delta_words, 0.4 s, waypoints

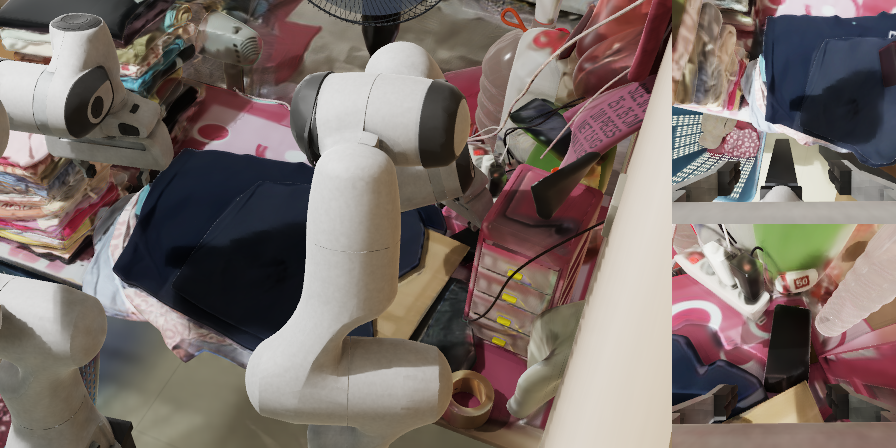R 230 1124 1128, 31 95 6, 59 -14 -79, 77. L -357 915 1007, 1 100 -1, 98 -1 -20, 78. Camera 1228, 0 72 70, 100 0 0

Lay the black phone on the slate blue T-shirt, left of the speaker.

R right 27 down 38 away 10 tipaway 1 cw 9 tipright 4 open 1
